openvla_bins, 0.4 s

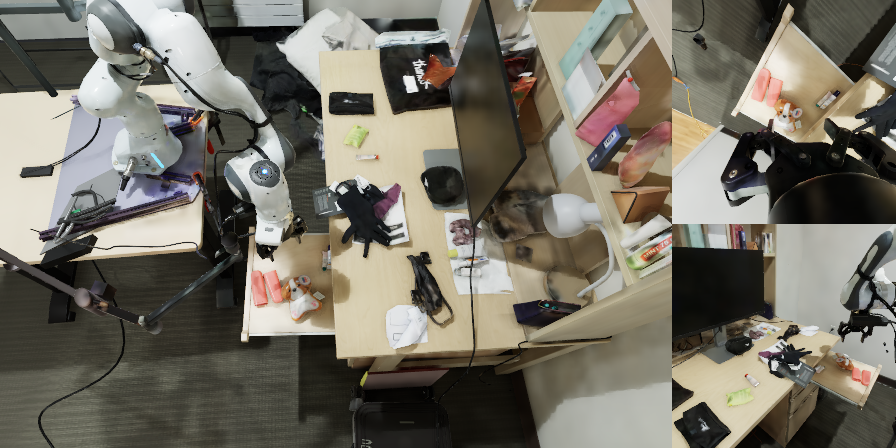R -146 75 1233, 3 54 84, 80 -52 31, 87. Camera 1275, 1 -44 -90

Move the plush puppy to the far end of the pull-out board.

131 161 142 128 149 147 254
